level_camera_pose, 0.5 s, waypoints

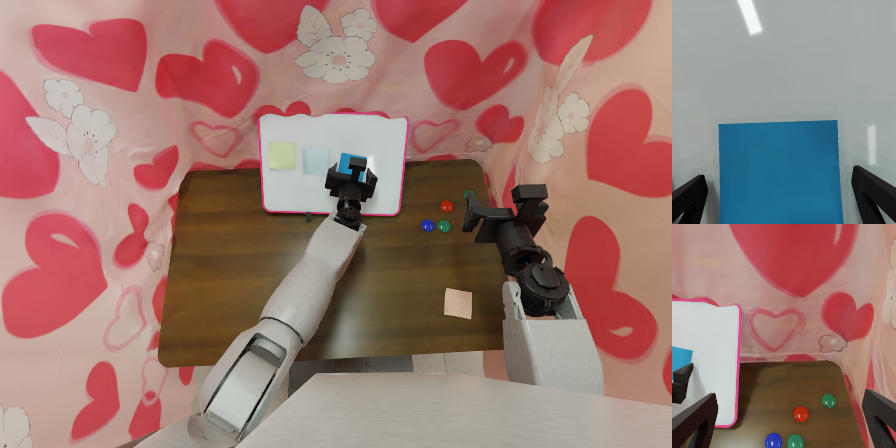R 306 583 287, -1 34 94, 100 -2 1, 89. L 45 825 492, 9 35 93, 98 13 -14, 89. Base. Head 0 69. Camera 958, 0 93 37, 100 0 0
R577646322499534594600498501089 L511706373509535593598513486089 B500500500 E500500

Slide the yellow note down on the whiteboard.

L496697369507534594599509489090
